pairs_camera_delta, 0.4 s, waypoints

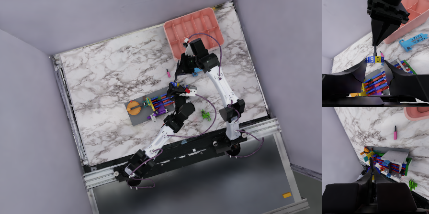R 85 -181 1271, -67 3 74, 74 -1 67, 6. L 78 -112 1273, -6 -95 30, 91 7 41, 49. Camera 1462, 0 -5 -100

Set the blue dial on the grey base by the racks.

R: position x=+0 y=+0 z=+1 rotation rx=+0.2 ry=-0.1 rz=-0.1 grip=+13 | L: position x=+0 y=+0 z=-1 rotation rx=+0.4 ry=+0.0 rz=-0.3 grip=-41
